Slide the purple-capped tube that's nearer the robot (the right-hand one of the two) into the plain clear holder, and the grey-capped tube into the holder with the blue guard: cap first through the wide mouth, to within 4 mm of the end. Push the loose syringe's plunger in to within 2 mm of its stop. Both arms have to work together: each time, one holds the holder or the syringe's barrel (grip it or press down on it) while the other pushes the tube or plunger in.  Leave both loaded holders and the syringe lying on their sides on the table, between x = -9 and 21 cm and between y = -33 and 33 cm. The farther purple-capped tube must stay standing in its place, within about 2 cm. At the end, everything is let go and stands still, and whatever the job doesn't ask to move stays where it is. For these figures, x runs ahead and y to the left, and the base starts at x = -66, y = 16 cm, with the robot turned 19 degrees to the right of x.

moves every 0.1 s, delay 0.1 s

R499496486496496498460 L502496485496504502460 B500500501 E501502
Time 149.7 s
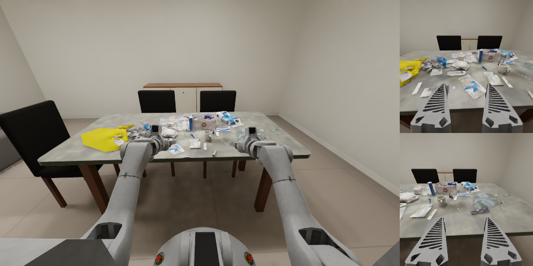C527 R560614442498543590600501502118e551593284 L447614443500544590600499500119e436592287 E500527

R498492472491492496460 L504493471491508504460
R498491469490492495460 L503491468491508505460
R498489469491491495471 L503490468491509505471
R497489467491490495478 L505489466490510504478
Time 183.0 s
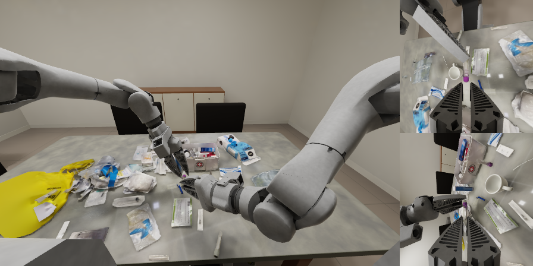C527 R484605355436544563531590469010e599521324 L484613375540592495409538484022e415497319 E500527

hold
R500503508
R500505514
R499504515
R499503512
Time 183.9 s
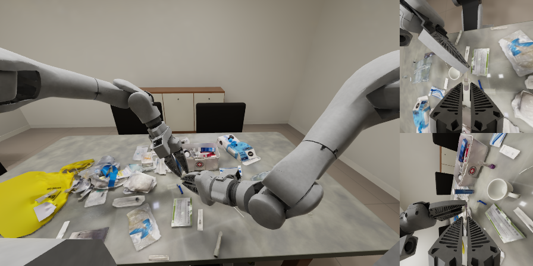C527 R484608362436544563531590469010e599518324 L484613375540592495409538484022e415497319 E500527

R500502506
R500502506
R500501505
R501500503
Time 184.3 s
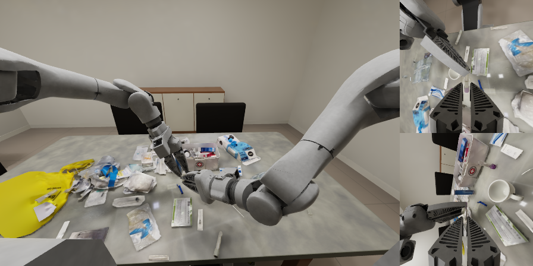C527 R484609364436544563530590468010e599518324 L484613375540592495409538484022e415497319 E500527

R501500503
R501500502
R501500502
R502500502
R502500502
R501500502
R501500502
R501500502
R501500502
R501500502
R501500502
R501500502
R501500502500500499528
R501500502500500499528
R501499502500500500523
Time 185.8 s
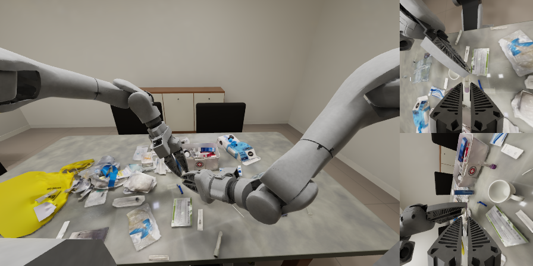C527 R484609365436544563531590468024e599517324 L484613375540592495409538484022e415497319 E500527

hold
hold
hold
hold
R506494487
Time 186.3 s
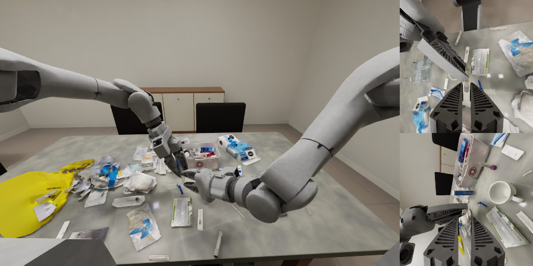C527 R484609365436544563531590468036e599517323 L484613375540592494409538485022e415497319 E500527

R511487475
R513487475499501500500 L488509496501502506490
R512492480497503501500 L476518491503504512490
R510495486496503501500 L476517492504504512490
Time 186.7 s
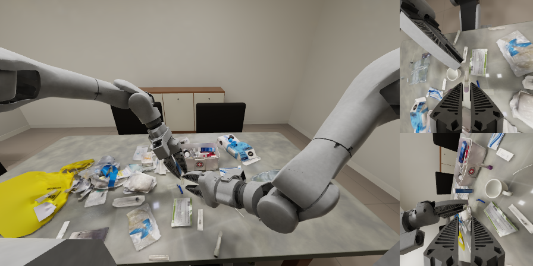C527 R487605357436545563530590467036e602516322 L482615374535593495407534486022e414496319 E500527

R507498490493504502500 L476515492504503511490
R506500492491506503500 L471518491504504513490
R504501493491505504500 L475515492503503511490
R505504492489506504500e508499494 L476516492504503511490
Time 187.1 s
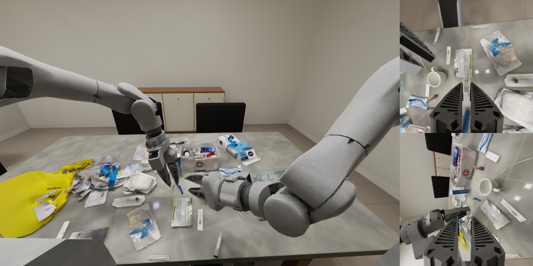C527 R490604353438548562525587457036e606516319 L472622369519598498402519492022e413495317 E500527

R506505493487508504500e508499494 L472520491505504513490
R502501496491507504500 L479515493504503510490
R504503495490508504500 L484516496507502507490
R505506492487509505500 L485520497510502507490
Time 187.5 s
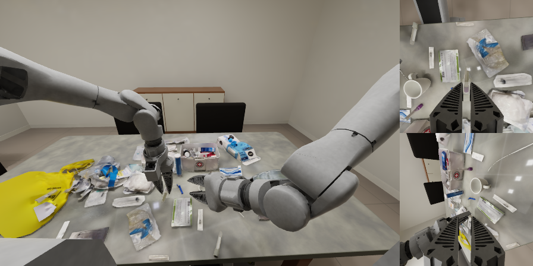C527 R492606352442554561516581443036e610517317 L464629366505600503400505497022e412495316 E500527

R504504494490506504500e506499495 L491515496507501504490e487510494
R504504494491506503500e504498497 L496512499508500502490e484512493
R505504495490508503500 L497515500510500501490
R503502497491508503500 L499515497509500500490
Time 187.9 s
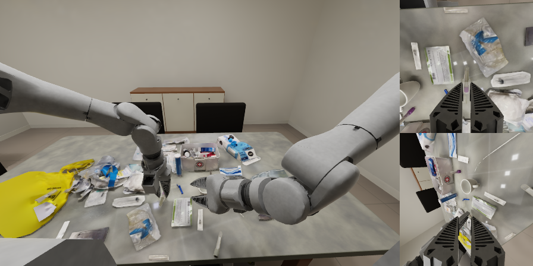C527 R495608349445561558506572431036e612518315 L461635366500599516400500499022e407498314 E500527

R504504496490509504500 L499510498507500500490
R505504496489509504500 L499507499505500500490
R504503497491508503500 L499506500503500500490
R503503497492508503500 L498503500
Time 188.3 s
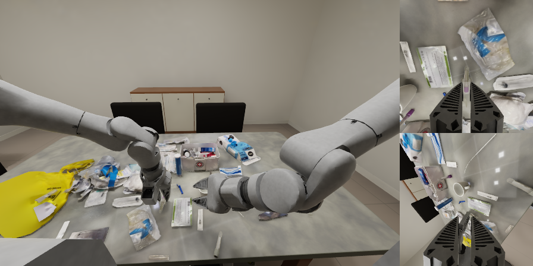C527 R497610347450567555493560421036e613519313 L461639365500597525400501499022e403501312 E500527

R503503496492508503500 L498501500
R504503496492508503500
R503502498494506502500 L499500502
R502502499495505502500 L499500502
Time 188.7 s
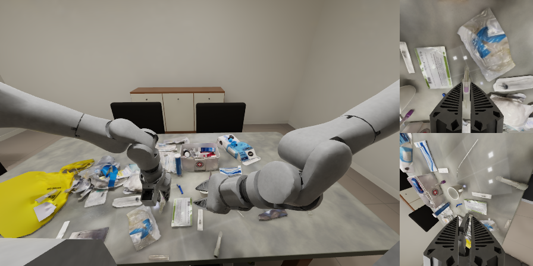C527 R498611345452570553484552416036e614520313 L461640365500597525400501499022e403502312 E500527

R501500500497503501500
R500500500
hold
hold
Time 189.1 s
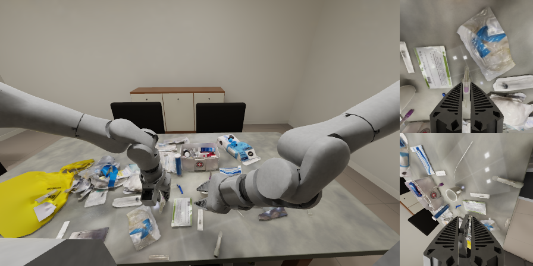C527 R499612345454572552481549415036e614520313 L460640365500597525400501499022e403502312 E500527

hold
hold
R499499500500500500492 L500500500501500500529
R499500500500500500492 L500500500501500500529
R500500500500500500494 L500500498500500500520
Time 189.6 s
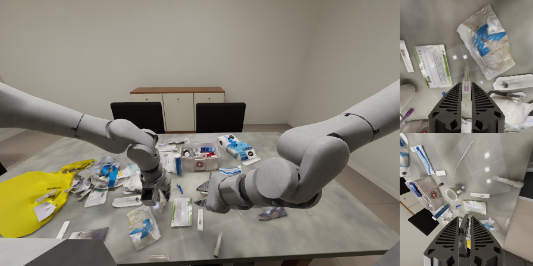C527 R498611345454572552481549415031e614520313 L460640366500596526400500499037e403502312 E500527

hold
hold
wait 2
R503502497496505502500 L500486496499498500500
R505504495491511503500 L500471493499497500500
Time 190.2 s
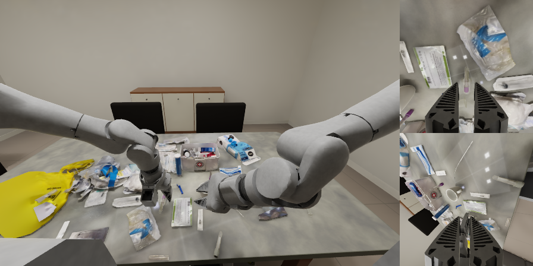C527 R499612345454572552480548415028e613520313 L460639365500597526400500498048e402502311 E500527

R504503496492510502500 L502472496500498499500
R504504497492510502500 L503480501500493497500
R505506494489513503500 L503485503498487496500
R506506494488516504500 L502490507498483496500
